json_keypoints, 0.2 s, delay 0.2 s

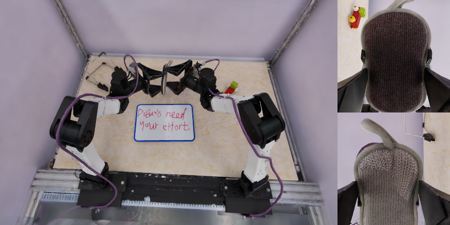R 435 49 212, 58 81 -7, -9 -2 -100, 85. L 408 71 215, 58 -81 -7, 10 -1 99, 80. Camera -113 16 861, 49 2 -87, 5 -100 0
{"right": {"points": [365.1, -48.3, 220.5, 439.3, 50.3, 264.1, 429.9, 47.9, 159.7]}, "left": {"points": [338.2, 168.6, 223.0, 413.0, 70.7, 264.5, 402.7, 72.0, 164.6]}}

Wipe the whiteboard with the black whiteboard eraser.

{"right": {"points": [359.9, -47.9, 224.4, 432.6, 51.9, 258.4, 424.6, 48.1, 169.8]}, "left": {"points": [339.1, 168.6, 224.1, 412.9, 70.7, 261.4, 404.6, 71.5, 172.1]}}
